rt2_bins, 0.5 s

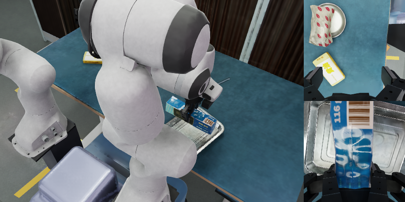R 317 -223 90, 0 0 -100, -100 3 0, 38. L 329 252 304, -1 1 -100, -100 1 1, 85. Camera -306 -473 909, 55 38 -75, 57 -82 0

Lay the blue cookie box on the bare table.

0 138 159 128 128 128 166 255 128 128 128 128 128 128 0
